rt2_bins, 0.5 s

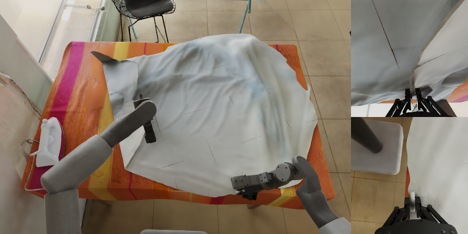R 324 -288 14, -7 46 -89, 99 16 0, 9. L 662 109 86, 49 12 -86, -25 97 -1, 10. Camera 130 -58 1013, 47 3 -88, 2 -100 -3

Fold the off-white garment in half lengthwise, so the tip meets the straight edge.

0 128 128 128 128 128 128 255 112 182 184 118 122 132 255
